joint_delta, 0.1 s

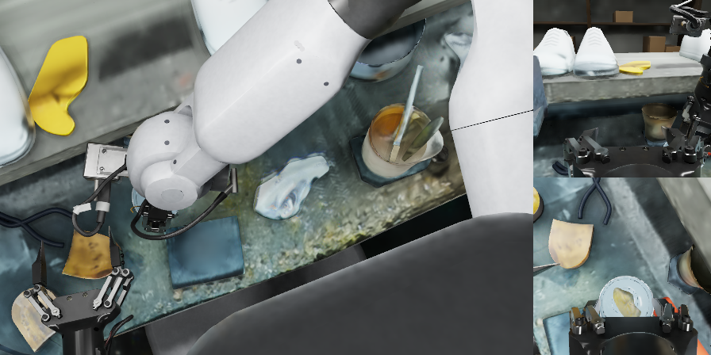R joints -140 -82 82 110 127 -31 31, 329 86 63, 11 18 -98, 91 -42 2, 71. L joints 128 -69 -29 -136 -12 -8 -5, 293 194 157, 95 -16 -27, -16 -99 3, 88. Camera 118 -4 1024, 18 -7 -98, -36 -93 0

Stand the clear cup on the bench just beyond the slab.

R488497492493490506500494
